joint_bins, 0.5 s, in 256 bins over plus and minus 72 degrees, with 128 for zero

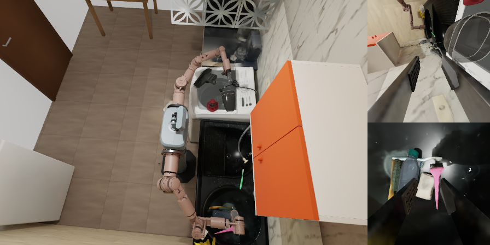R joints -43 45 62 -66 44 95 -16, 531 -597 -15, 11 -13 -99, 28 -95 16, 40. L joints 8 21 19 -29 -2 -111 31, 437 577 291, 28 -93 -22, 9 25 -96, 39. Camera 112 -526 1826, -4 39 -92, 100 9 0

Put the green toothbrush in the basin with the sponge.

147 149 117 131 128 143 103 125 128 128 128 128 128 128 128 124
